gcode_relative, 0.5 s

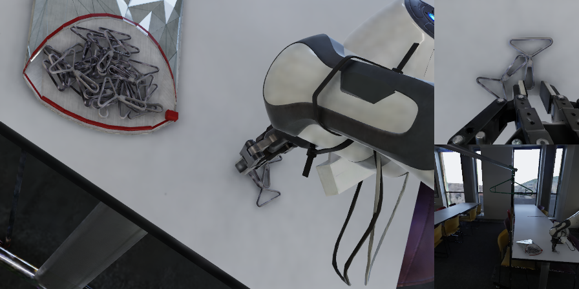R 609 -305 15, -1 2 -100, -35 94 2, 23. Camera 302 210 696, 38 -52 -76, -22 -85 47

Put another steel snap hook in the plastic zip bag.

G91 G1 X-0.4 Y-0.1 Z0.3 A0.0 B0.0 C0.0 S23.0
